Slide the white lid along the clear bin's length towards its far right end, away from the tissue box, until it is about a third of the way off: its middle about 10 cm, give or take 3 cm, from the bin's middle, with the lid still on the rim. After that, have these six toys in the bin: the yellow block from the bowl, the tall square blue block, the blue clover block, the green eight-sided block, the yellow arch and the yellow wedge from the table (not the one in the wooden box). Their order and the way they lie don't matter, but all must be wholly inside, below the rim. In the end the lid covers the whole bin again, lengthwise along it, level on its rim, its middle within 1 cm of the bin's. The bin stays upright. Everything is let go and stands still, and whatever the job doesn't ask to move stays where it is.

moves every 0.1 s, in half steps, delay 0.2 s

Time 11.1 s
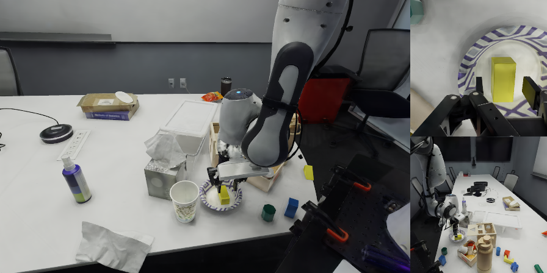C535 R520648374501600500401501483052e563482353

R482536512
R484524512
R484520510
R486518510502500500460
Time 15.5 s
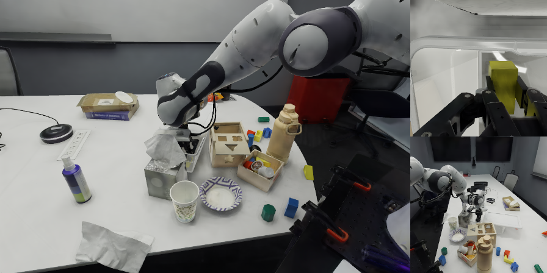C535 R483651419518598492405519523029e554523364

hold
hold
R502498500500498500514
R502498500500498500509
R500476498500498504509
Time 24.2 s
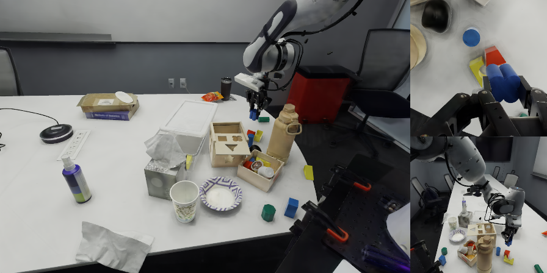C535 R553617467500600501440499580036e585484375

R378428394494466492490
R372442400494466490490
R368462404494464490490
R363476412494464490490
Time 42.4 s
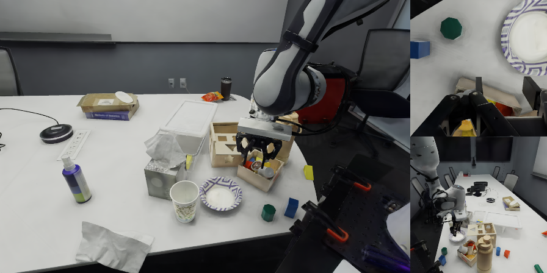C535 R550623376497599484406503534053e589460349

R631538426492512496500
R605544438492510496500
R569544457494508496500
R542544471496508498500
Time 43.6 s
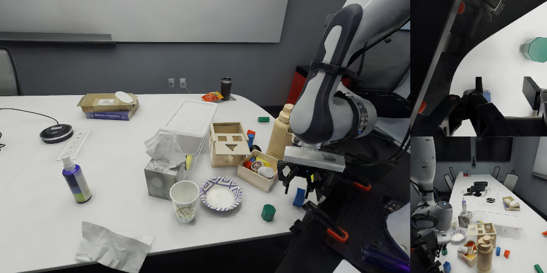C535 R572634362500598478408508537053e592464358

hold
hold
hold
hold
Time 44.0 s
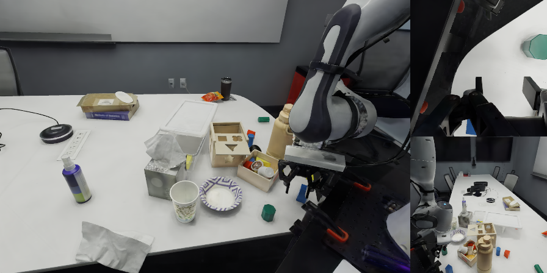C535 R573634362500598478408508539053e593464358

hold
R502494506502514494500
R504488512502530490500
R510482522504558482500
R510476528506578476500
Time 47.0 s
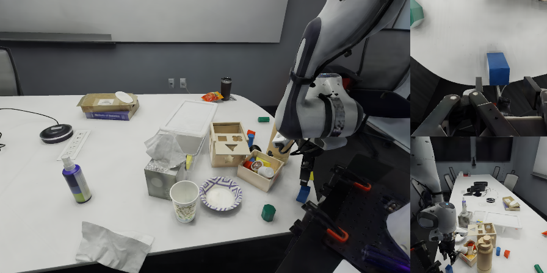C535 R586634378513599492551500586053e576466348

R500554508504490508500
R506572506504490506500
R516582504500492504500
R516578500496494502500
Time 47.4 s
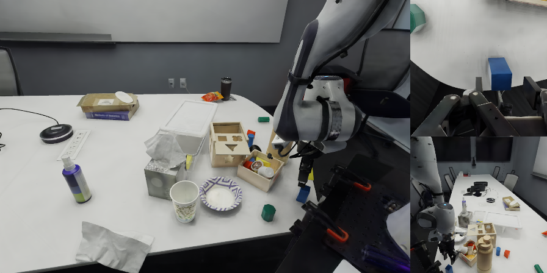C535 R584637378510599496549498587053e579470355

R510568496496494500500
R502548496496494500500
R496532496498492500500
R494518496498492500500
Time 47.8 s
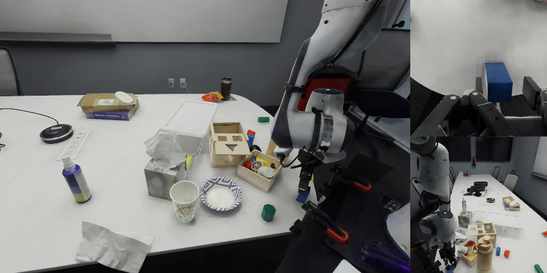C535 R587645379509599495550499587053e584478369

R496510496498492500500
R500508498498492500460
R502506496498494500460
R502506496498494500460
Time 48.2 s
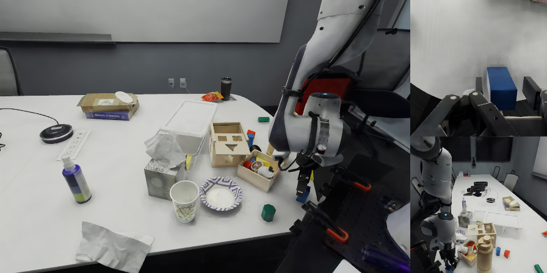C535 R586647378509599495549499587050e584480371

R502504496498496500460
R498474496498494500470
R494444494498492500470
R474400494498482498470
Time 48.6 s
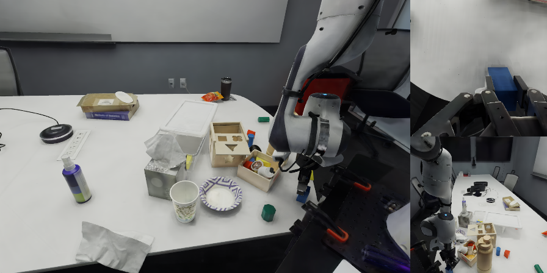C535 R586647378509599495547500588030e582478367

R450360493500472498490
R420328489500460502490e494346240
R398308480496454504490e558342249
R376312482490446506490e597360294
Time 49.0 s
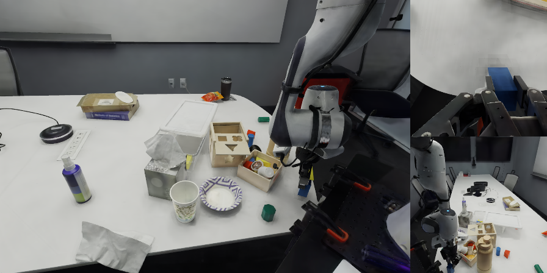C535 R585638383513599497537498593030e577471354

R360324484484440506490e621382346
R342356497482432504490e592420398
R332390513484426502490e551458441
R325424531486430504490
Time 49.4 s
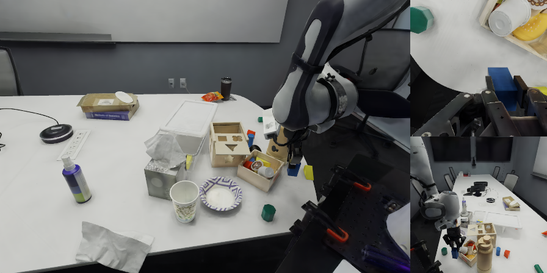C535 R569619386514599500509499600030e578459333

R339452547490436506490
R347472557492436504490
R349482562494434504490
R345490561494434504490
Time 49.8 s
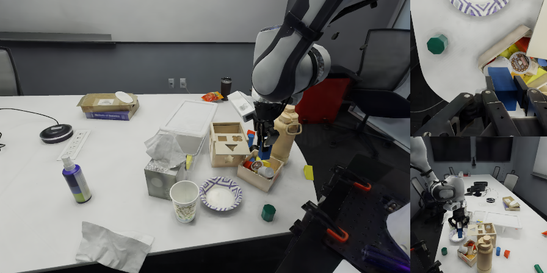C535 R539607393509600500468503595030e579458328

R341494561492434504490
R337496559492434504490
R333498557492434504490
R331500557494434504490
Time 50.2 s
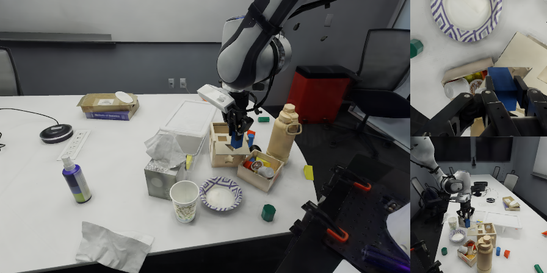C535 R520605401507600502440503580030e571463331

R329504555494434504490
R331508553496434502490
R335512553496434502490
R351522548496442502490
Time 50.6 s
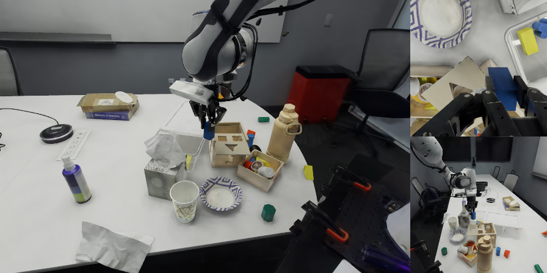C535 R494604411504600503414501551030e561474337

R365530544496448500490
R395548536498460500490
R420560529498470500490
R446588525500476498490
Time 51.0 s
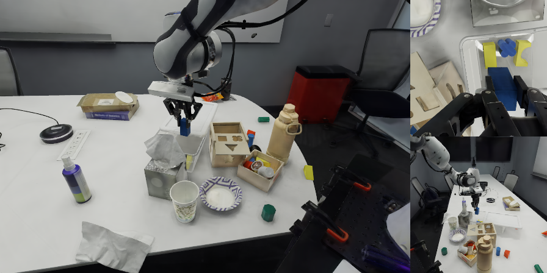C535 R478607416501600504404500530030e555485342

R462610523502480496490
R473620534506482494490
R475624544508484494490e477620542
R479610542510492496490e483608536
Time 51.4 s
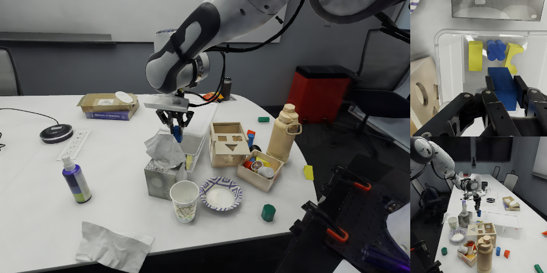C535 R474624421504600505402503518030e550500348

R481594540510500500490
R488574530510508504490
R492562520510512506490
R492544510508514506490
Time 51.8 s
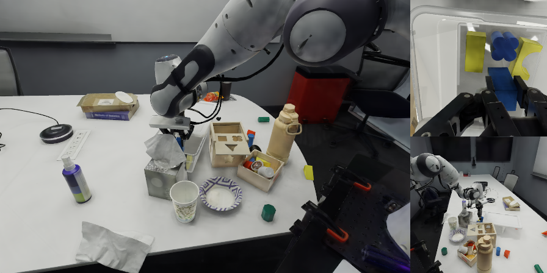C535 R475638427505599510401504516030e548511351

R492532504508512506490
R488514500504510504490
R486502498504508504490
R486494498502506502490
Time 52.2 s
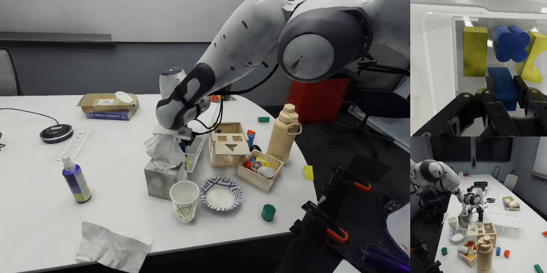C535 R477646429504599513402501520030e547517352

R486492496
R486492496
R488494496
R490494494
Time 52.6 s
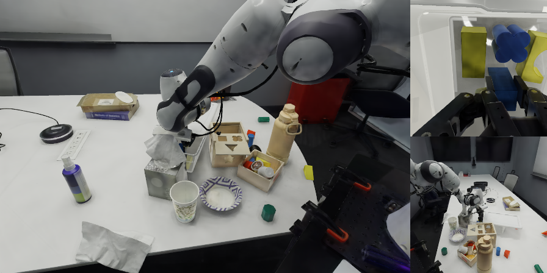C535 R476645429503599513402500521030e547517352

R492498494
R496500494
R498500494
hold
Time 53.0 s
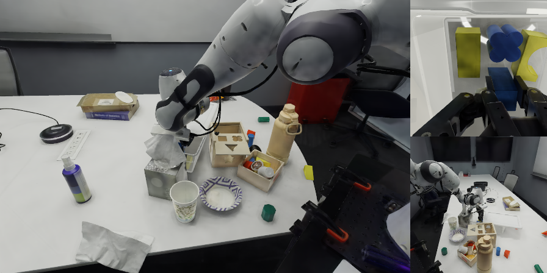C535 R475645429503599514403500523030e547517352

hold
R504500502
R506500502
hold
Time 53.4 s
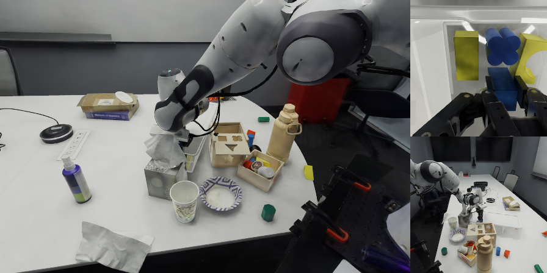C535 R475645428503599514403500523030e547517352

hold
hold
hold
R500500500500500500514
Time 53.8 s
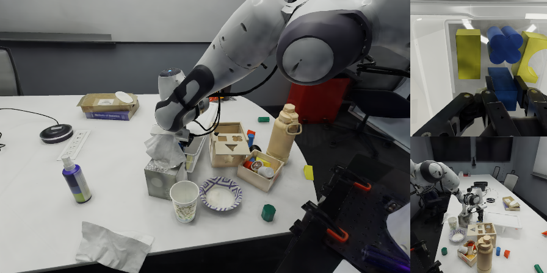C535 R475645428503599514403500523030e547517352

R500498500500500500509
R502480492496498502509
R504460482490498504500
R504436474486496504500
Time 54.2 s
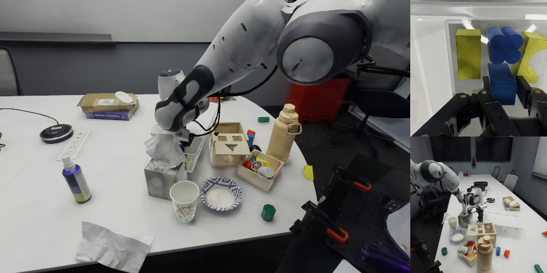C535 R475645428503599514403500523039e547516352

R505414466482496506500
R503398452482498506514
R503392440484500506514
R509398438486502506510
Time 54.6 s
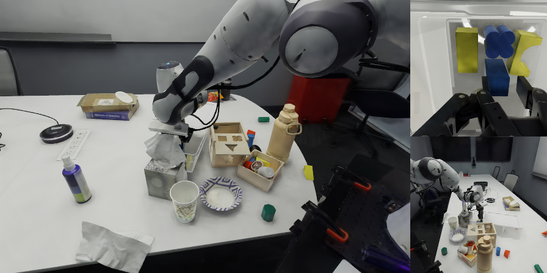C535 R473636428503599511402501522041e548511351

R517408440490502504500
R549422441492502506500
R579432441496502506500
R629444434496504508500
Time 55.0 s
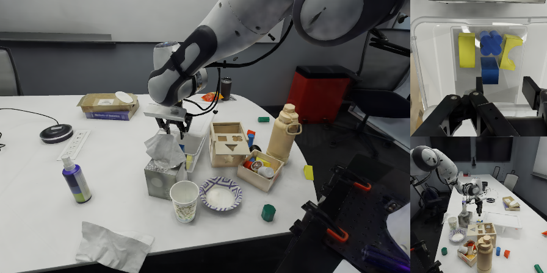C535 R472623423502600508403500523052e550499349

R667450423498504510500
R697460413496504514500
R712466405494504516500
R718472404494502518500
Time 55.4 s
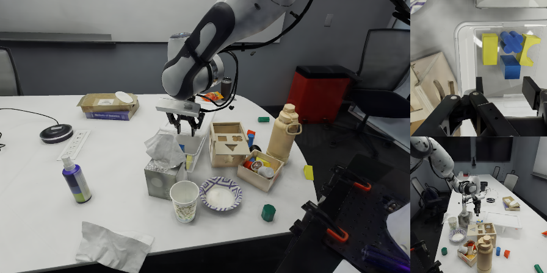C535 R489618418500600509403497526052e557484345

R718474406494502518500
R713478412496500518500
R709480417498500516500
R705482425500500516500
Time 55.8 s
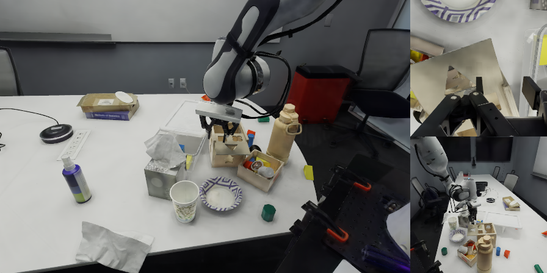C535 R523618408494600506405493529052e572468345

R703484431502498516500
R701494443504496514500
R705500455506496512500
R707510467504494512500e685490579
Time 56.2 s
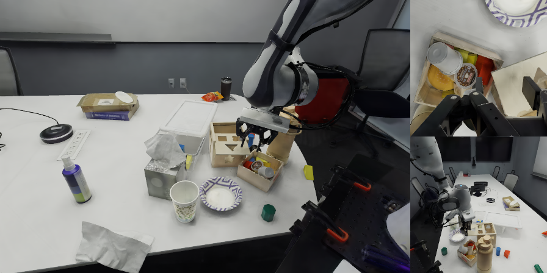C535 R547620400488599503406487530052e586462349

R712520474502492512500e715506586
R726528486500490514500e733516574
R742538492496488516500e739524558
R744546516492488516500e703526543
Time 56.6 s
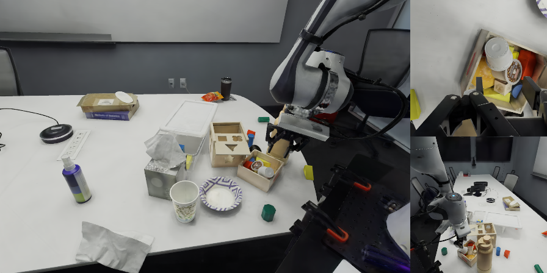C535 R573623396483598502406483529052e608461359

R739550536488488514500e665528533
R701552557482494510500
R641550576476498504500
R571540587478498496500
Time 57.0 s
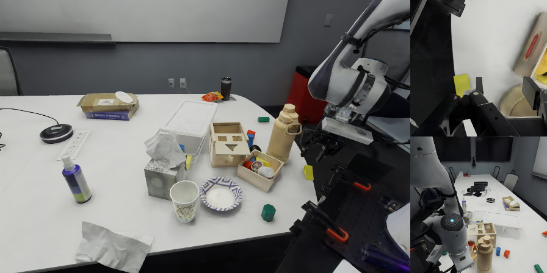C535 R605629400477597494406480529052e625464365

R527534590478498490500
R487528574484492486500
R467524557490486486500
R465524533496486488500
